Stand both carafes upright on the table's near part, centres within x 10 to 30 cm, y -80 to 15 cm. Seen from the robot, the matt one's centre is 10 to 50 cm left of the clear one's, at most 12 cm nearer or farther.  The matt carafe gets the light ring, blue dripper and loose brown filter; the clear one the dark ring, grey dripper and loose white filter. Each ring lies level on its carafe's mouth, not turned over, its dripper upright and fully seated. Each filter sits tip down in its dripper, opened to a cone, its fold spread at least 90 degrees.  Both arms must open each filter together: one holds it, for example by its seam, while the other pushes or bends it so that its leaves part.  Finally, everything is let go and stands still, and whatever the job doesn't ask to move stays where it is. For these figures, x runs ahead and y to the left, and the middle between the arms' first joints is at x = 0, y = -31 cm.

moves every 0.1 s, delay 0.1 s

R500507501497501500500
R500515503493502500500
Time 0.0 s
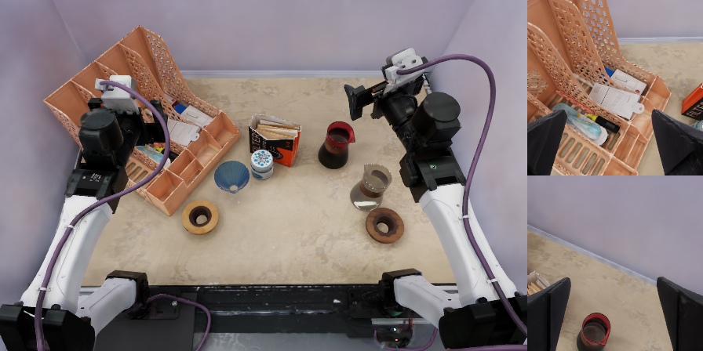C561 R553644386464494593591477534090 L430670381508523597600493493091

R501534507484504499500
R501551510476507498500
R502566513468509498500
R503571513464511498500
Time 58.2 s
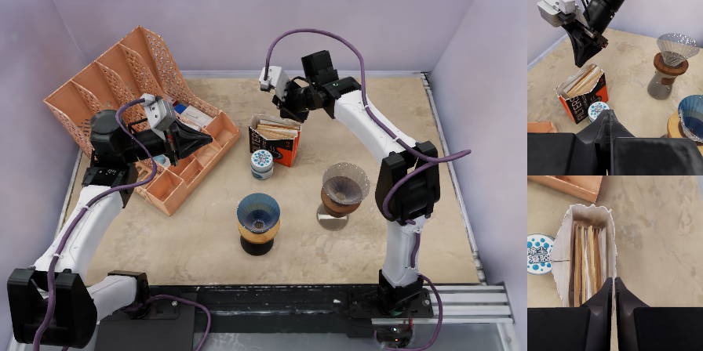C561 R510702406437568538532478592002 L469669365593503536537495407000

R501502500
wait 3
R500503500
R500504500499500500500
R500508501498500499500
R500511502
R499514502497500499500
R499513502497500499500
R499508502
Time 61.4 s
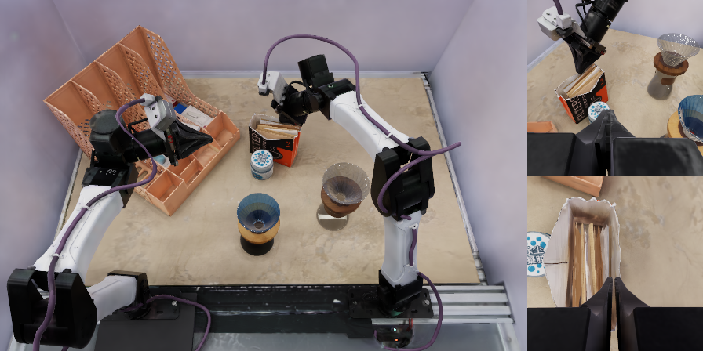C561 R510708407438570535531481593002 L469669365593503536537495407000

hold
R500500500
R500501500
R500503500499500499500
R500506500
R500507500
R501509499497500499500
R501509499
R501509499
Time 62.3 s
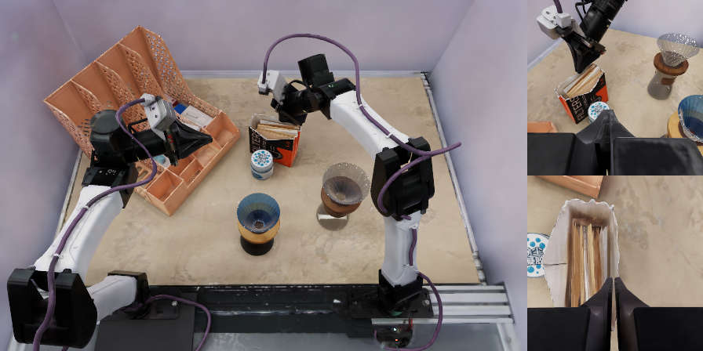C561 R510708407438570535531481593002 L469669365593503536537495407000

R501508498
R501508498
R501507498
R501506498
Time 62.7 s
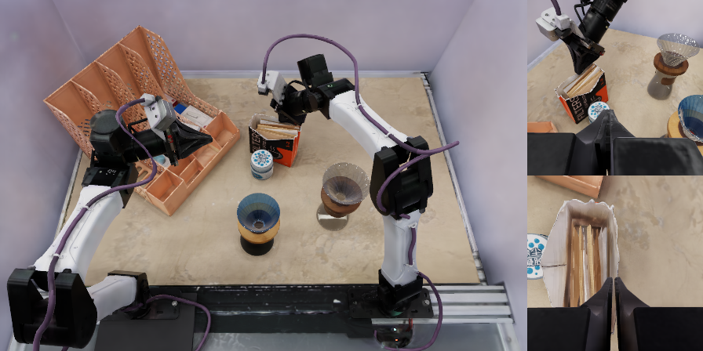C561 R509709408438570535531481593002 L469669365593503536537495407000

R501504497
R502504497
R501504497
R502504497
R501504497
R502504498
R501503498
R501503498
R501503498
R501503498
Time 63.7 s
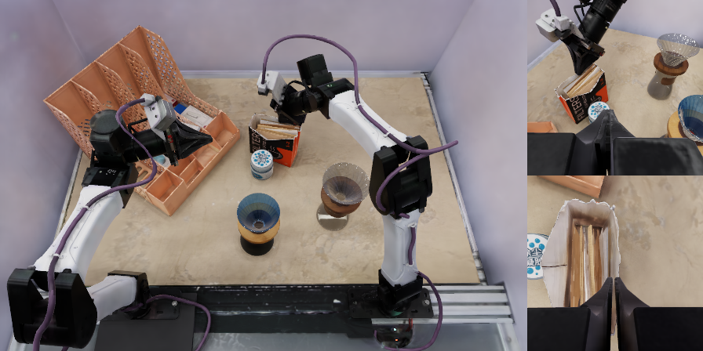C561 R509709408438570534531482593002 L469669365593503536537495407000

R502503499
R501503499
R501503499
R501503499
R501503499
R502503499
R501503499
R501503499
R501503499
R501502499
R501500499
R501498498500500500500
R501496498
R502496498
R501495497
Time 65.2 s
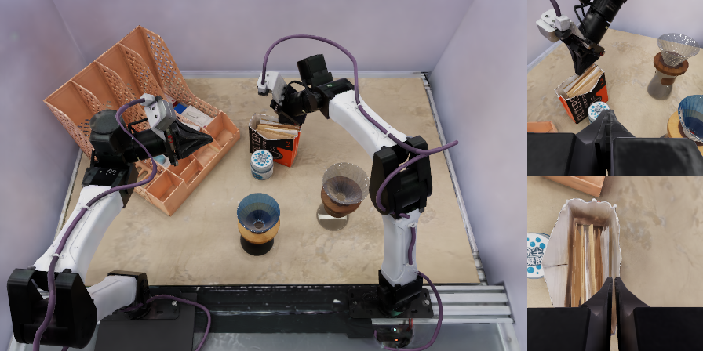C561 R509709407438571534531482594003 L469669365593503536537495407000

R501495497
R501495497
R502495497
R500493501503500501500
R498490505505500502500
R498490505505500502500
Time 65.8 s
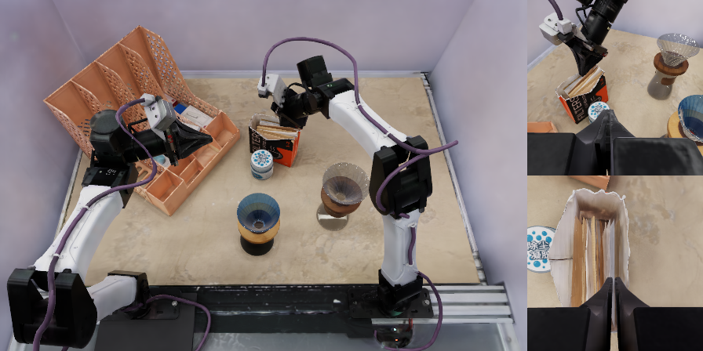C561 R510711405439573531530485594003 L469669365593503536537495407000

R498489506506500502500
R498488506506500502500
R498488505505500502500
R499487504504501501500
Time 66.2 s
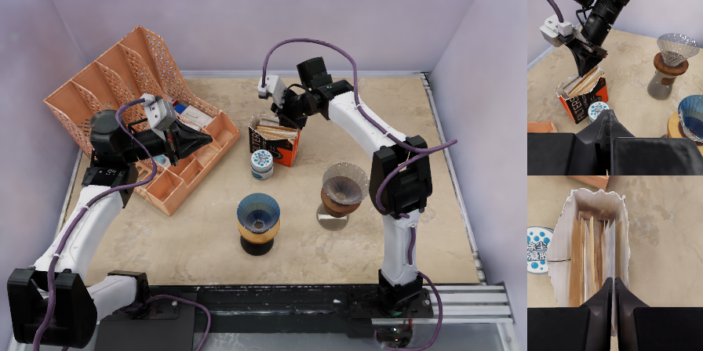C561 R510711406439573532530484594003 L469669365593503536537495407000

R499488503504501501500
R500491502
R501495501
hold
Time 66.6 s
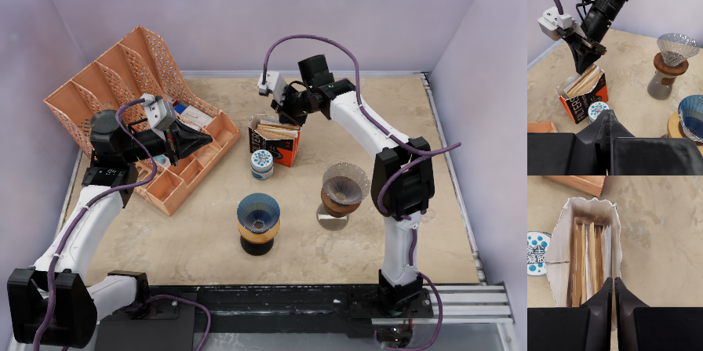C561 R510707407438570535531481593003 L469669365593503536537495407000

R501505499
R501506499
R500505499
R500505499
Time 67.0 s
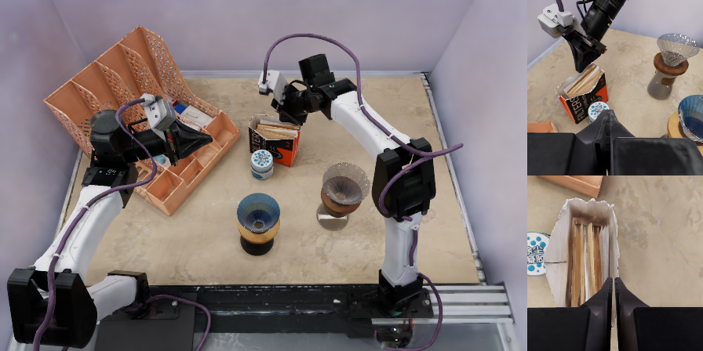C561 R510707407438570536531480593003 L469669365593503536537495407000

R500505499
R500504499
R500504499
R500504499
R500504499
R500504499
R500504499
R501504499
R501505499
R501506498498499499500
R500507498
R500508498
R500507499
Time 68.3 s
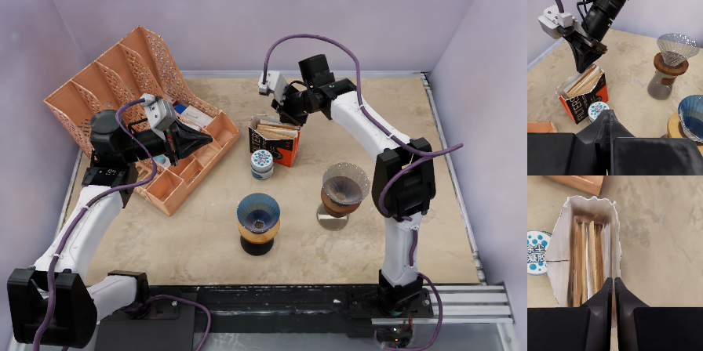C561 R510707406439571535532481593003 L469669365593503536537495407000

R500506499
R500506499
R499506499
R499505499
R499504499
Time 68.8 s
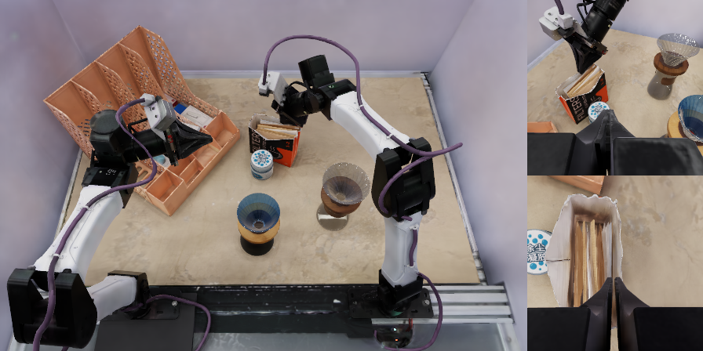C561 R510708406439571535531481593003 L469669365593503536537495407000

R499504500
R499503500
R499502501
hold
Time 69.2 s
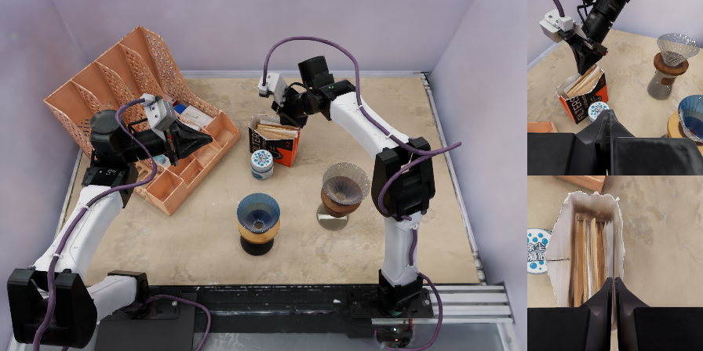C561 R511709406439572534531482593003 L469669365593503536537495407000

hold
R499498501
R499498501
R499498501
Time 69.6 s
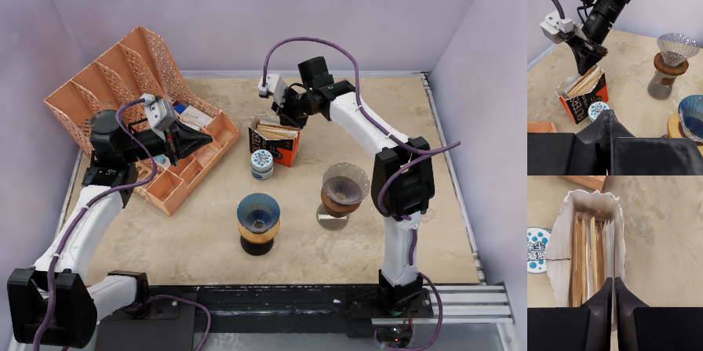C561 R511710406439572534531482593003 L469669365593503536537495407000

R499498500
R498498500
R499498500
hold
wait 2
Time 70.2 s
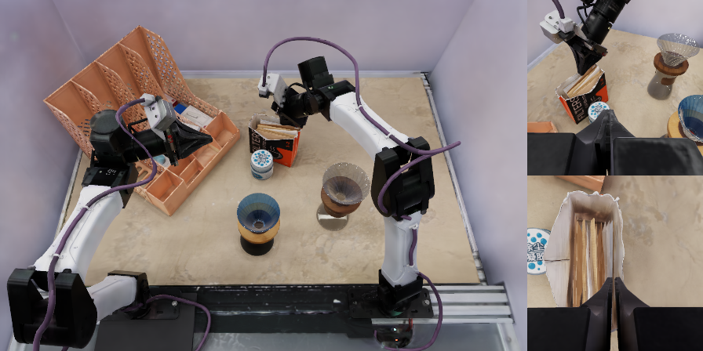C561 R510710406439571534531482593003 L469669365593503536537495407000

R499499500
hold
hold
R499499501
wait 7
R499499502
R500498502
R500497502
R500497501
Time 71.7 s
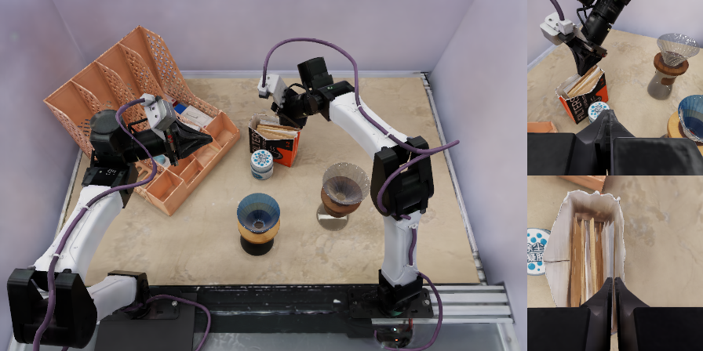C561 R510710406439572534531482593003 L469669365593503536537495407000

R499497500
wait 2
R501499500
R501500500
R500500500
R500501500
R500501500499500500500
R500501501
hold
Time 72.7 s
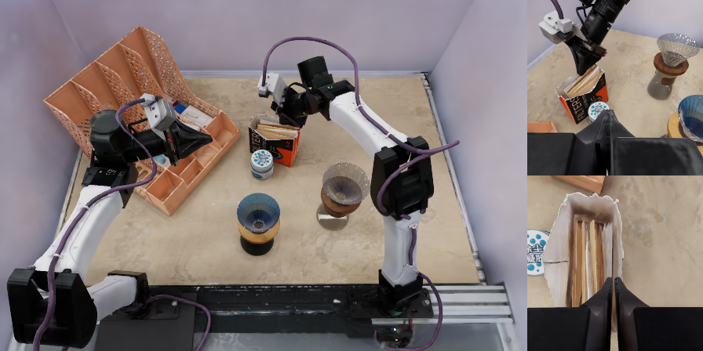C561 R510709407439571534531482593003 L469669365593503536537495407000

R500503499
R500505498
R500505498
R501505499
R501504499
R501504499
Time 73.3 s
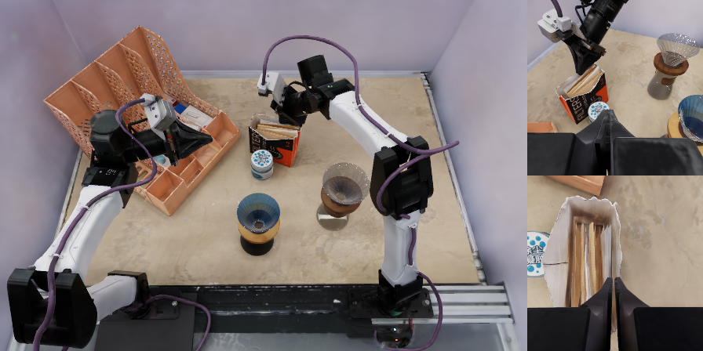C561 R510709407438571534531482593003 L469669365593503536537495407000

hold
R500498500
R500498500
R500498500
R500498500
R500498500
R500498500
R500498500
R500498500
R500498500
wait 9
R501500500
R501501500
R501503499499500500500
R500503499
R500504498
R500504498
R500504498
R500504498
R500503498
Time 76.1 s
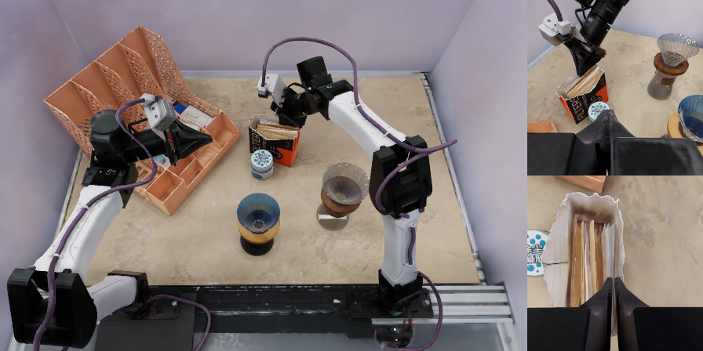C561 R510711407439572533530483594003 L469669365593503536537495407000

R500503499
hold
hold
hold
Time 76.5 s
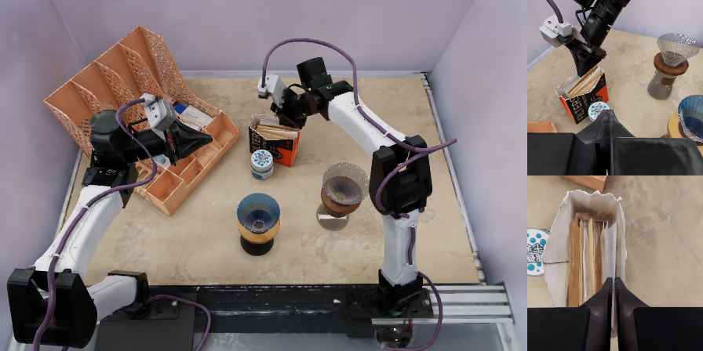C561 R510711406439572533530483594003 L469669365593503536537495407000

R499500501
hold
R499499502
R499499502
R499499502
R499499502
R499499502
R499499502
R499499502
R500499502
hold
R500503500
R500505499
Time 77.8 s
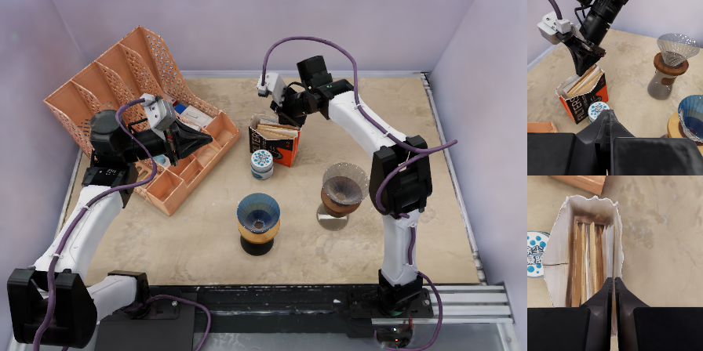C561 R510710407438571533530483594003 L469669365593503536537495407000

R500505499
R501503499
hold
hold
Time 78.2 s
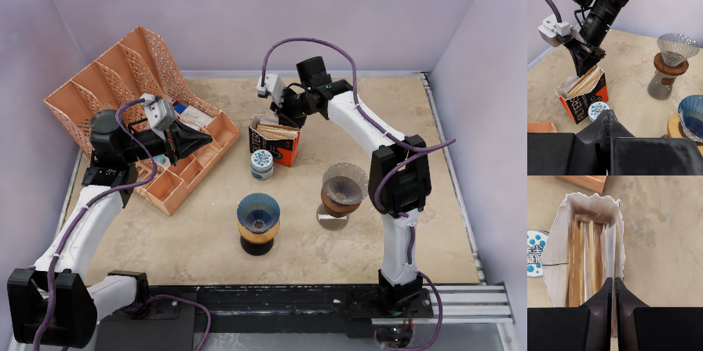C561 R510711407439572532530484594003 L469669365593503536537495407000

hold
R500500500
R500501500
R500503500
R500506500499501499500
R500507500
R500507500
R501507501
R502506501
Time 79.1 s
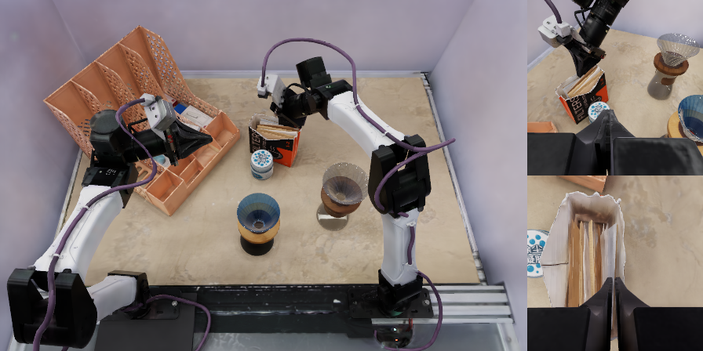C561 R510712407439572532530484594003 L469669365593503536537495407000

R502506501
R501506501
R501506500
R501506501
R502505501
R502504501
R501502501
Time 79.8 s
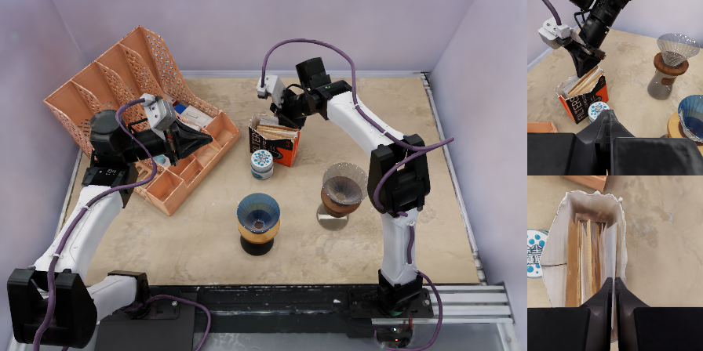C561 R510713407439572532531485594003 L469669365593503536537495407000

R501502500
R501502500
R502502500
R502501500
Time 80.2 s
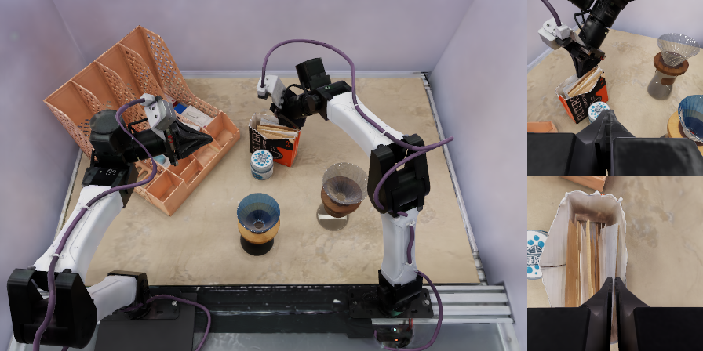C561 R510713407439572532531484594003 L469669365593503536537495407000

hold
hold
hold
hold
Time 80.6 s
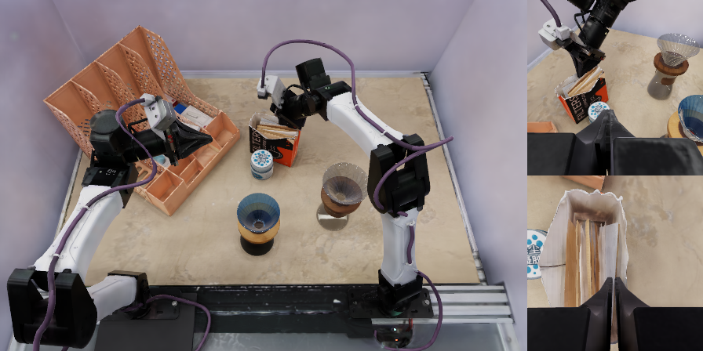C561 R510713407439573532531484594003 L469669365593503536537495407000

hold
R500500498
R499500497
R498500496500499500500
R498498496
R498497496
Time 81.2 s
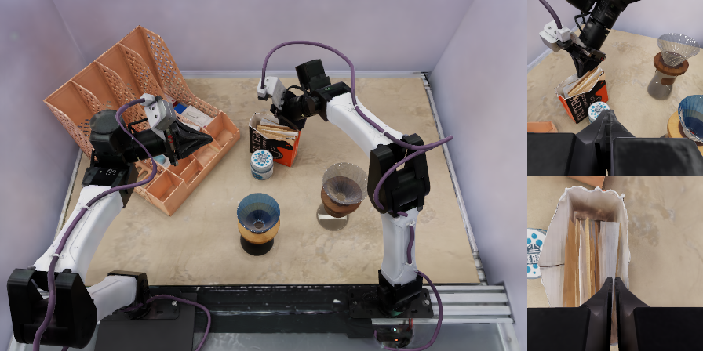C561 R510714407440573532531484594003 L469669365593503536537495407000

R498497495500499500500
R497497495
R497496495
R498496495
R498496495
R498496495
R498496495
R499496496
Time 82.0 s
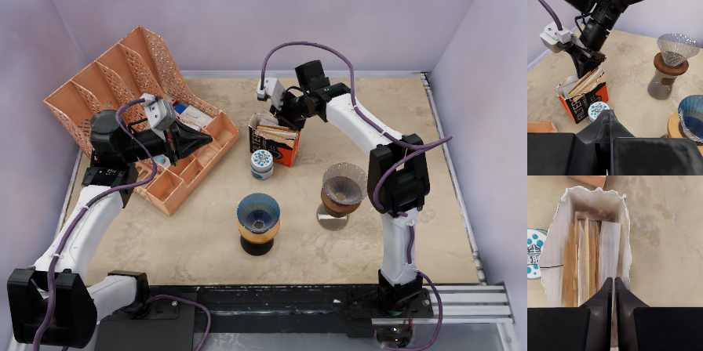C561 R510715406440573532531484594003 L469669365593503536537495407000

R500496497
R500496498
R500496499
R500496499
R500496500
R500497500
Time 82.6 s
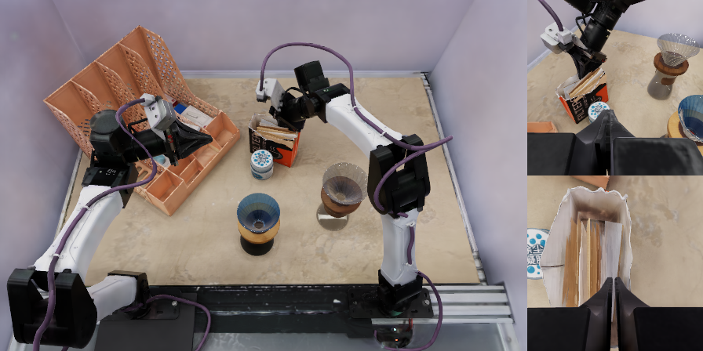C561 R509714406440573532530485594003 L469669365593503536537495407000

R500497500
R500497501
R500497501
R500498501
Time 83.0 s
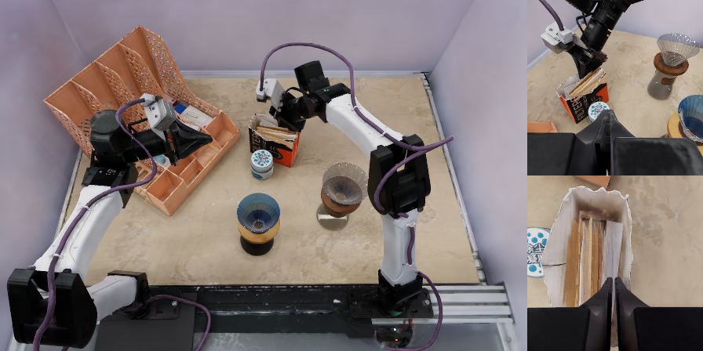C561 R510714405440573531530485594003 L469669365593503536537495407000

R499498502
R499498502
R499498502
R499498502
R499498502
R499498502
R500498502
R500498501
R499498501
R499499501
hold
R500500501500499500500
R500501501
R500502501
R500503501
R500504501499499500500
R500505501
R500506501
R500506501
R500506500
R500506501
R500506501
R500506501
R500506501
R499506500
R499506500
R499505500
R499505500
R498505499
R498505500
R499505500
R500504500
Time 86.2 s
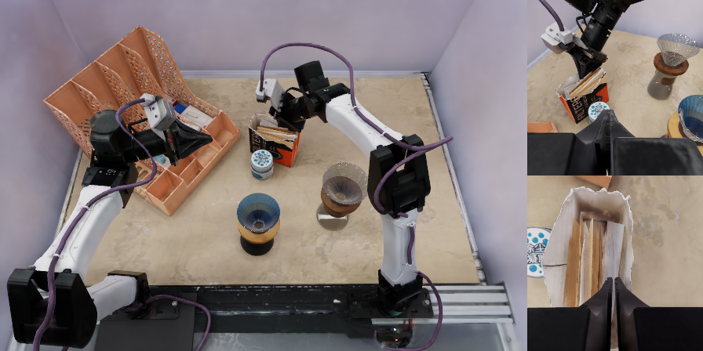C561 R509714405439573531530485594003 L469669365593503536537495407000

R500500500
hold
hold
hold
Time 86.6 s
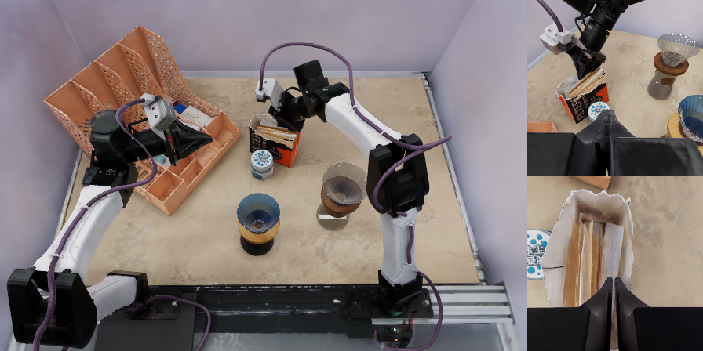C561 R509715406439573531529485594003 L469669365593503536537495407000

R501500498
R501500498
R501500498
R501501498
R500501497
R499501495
R499501495500499499500
R500502495
R500502495
R500501495
R500502495
R500502495
R500502495
R500502495
R500501496
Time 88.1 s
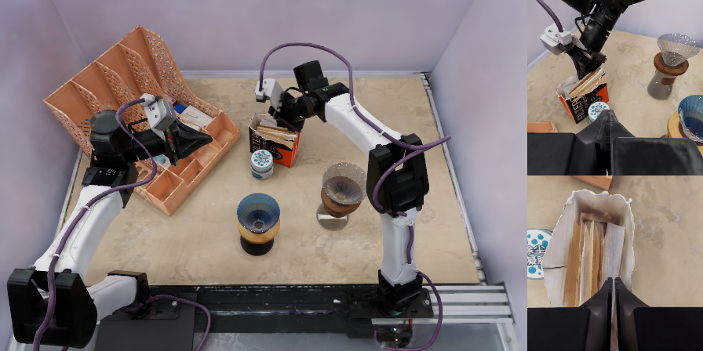C561 R509715405439573530529485595003 L469669365593503536537495407000

R500501496
R501502497
R501502497
R501502498
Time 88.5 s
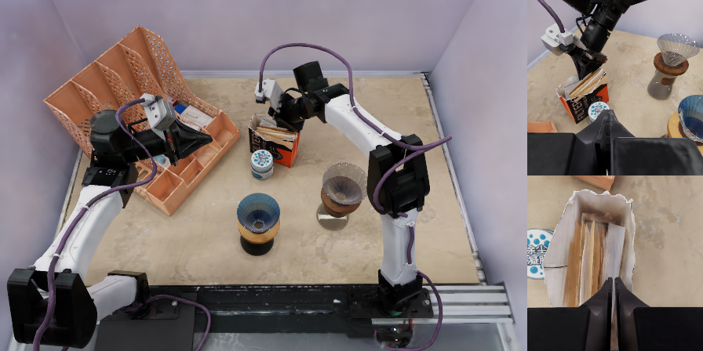C561 R508715405439573530528485595003 L469669365593503536537495407000

R502502499
R502502499
R502502499
R502502499
R502502499
R502502499
R501502499
R501502499
R501502499
R501502499
R501502499
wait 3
R501501499
R501500499
R501499498
R500497497
R499496495500500500500
R499495493
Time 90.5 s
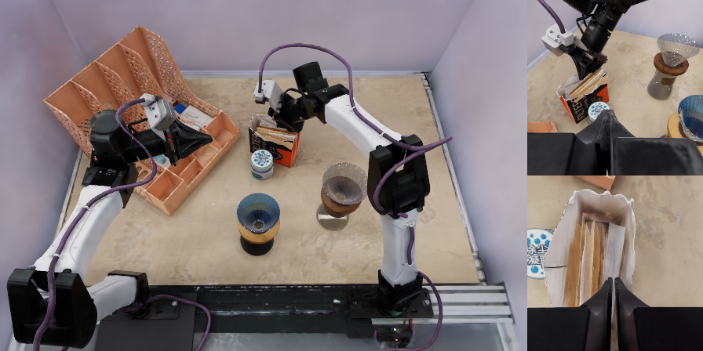C561 R508714405439573530528484595003 L469669365593503536537495407000

R498495492
R497495493500499501500
R498495496
R499495498
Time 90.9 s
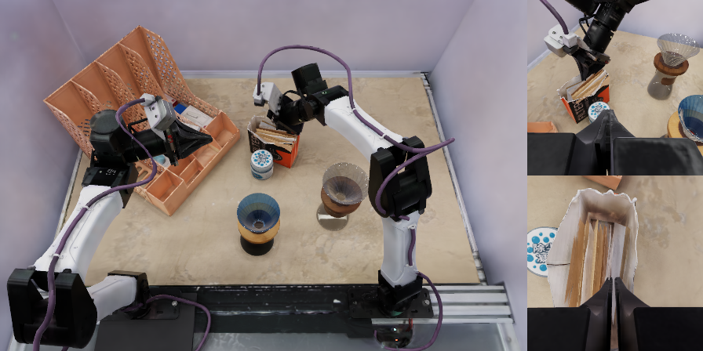C561 R508714402439574530528484595003 L469669365593503536537495407000

R499495499
R499495499
R499495499
R499495499
R499496499
R499496501
